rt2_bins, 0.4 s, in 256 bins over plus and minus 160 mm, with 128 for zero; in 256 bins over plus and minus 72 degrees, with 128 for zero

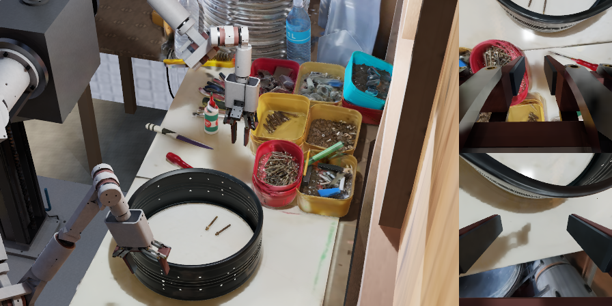R 389 -400 144, 26 1 -97, 97 -1 26, 78. L 502 40 205, 0 -8 -100, -100 8 -1, 26. Camera 833 -1424 1559, -17 71 -68, 97 24 0

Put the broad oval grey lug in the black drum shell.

0 128 128 128 128 128 128 2 160 212 132 131 129 140 120
